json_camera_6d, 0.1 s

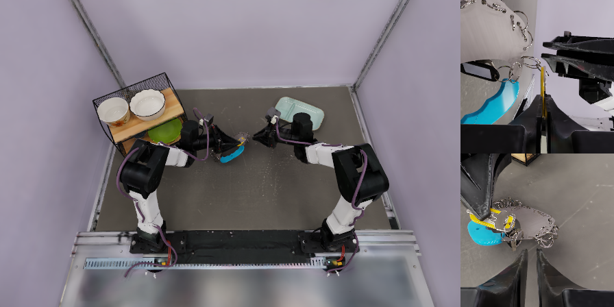R 101 -67 990, -90 -21 39, 38 -80 47, 11. L 24 -44 980, 92 -22 32, 14 -57 -81, 4. Camera 960, -3 -49 -87
{"right": {"position": [0.101, -0.067, 0.990], "rotation": [-0.210, -0.567, -0.796, 0.384, -0.797, 0.466], "gripper": 0.011}, "left": {"position": [0.024, -0.044, 0.980], "rotation": [-0.362, -0.791, 0.494, 0.141, -0.570, -0.809], "gripper": 0.004}}

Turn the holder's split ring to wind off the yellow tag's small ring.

{"right": {"position": [0.099, -0.069, 0.990], "rotation": [-0.302, -0.584, -0.754, 0.435, -0.788, 0.436], "gripper": 0.010}, "left": {"position": [0.024, -0.055, 0.978], "rotation": [-0.511, -0.733, 0.448, 0.108, -0.572, -0.813], "gripper": 0.000}}
